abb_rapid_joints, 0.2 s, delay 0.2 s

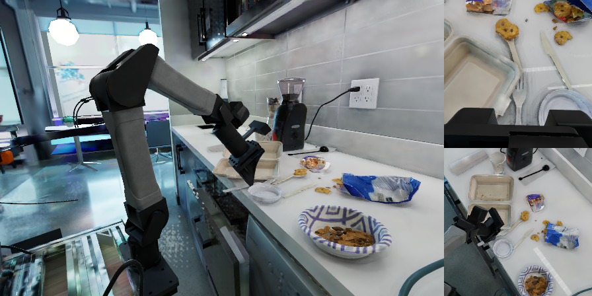R joints 11 84 57 -31 20 28, 336 24 20, 56 -24 -80, -39 -92 0, 22. Camera -103 -444 283, 58 78 -23, 80 -60 -4
MoveAbsJ [10.6,84.0,57.4,-31.0,19.7,27.6], vmax, fine, tool0;
g_MoveTo 22.3;

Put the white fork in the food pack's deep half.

MoveAbsJ [10.7,85.8,57.2,-30.1,20.0,27.5], vmax, fine, tool0;
g_MoveTo 23.0;
